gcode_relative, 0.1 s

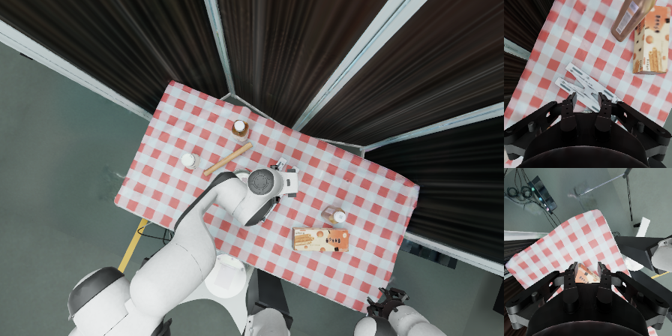R 328 -493 244, 0 0 -100, -86 50 0, 42. L 552 -58 140, 5 -22 -97, -92 -40 4, 45. Camera 531 37 1143, 4 2 -100, 37 -93 0

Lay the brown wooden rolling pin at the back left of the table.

T1 G91 G1 X0.0 Y0.0 Z0.0 A0.0 B0.0 C0.0 S41.6
T2 G91 G1 X2.1 Y26.4 Z-6.0 A0.3 B-0.1 C3.2 S45.4
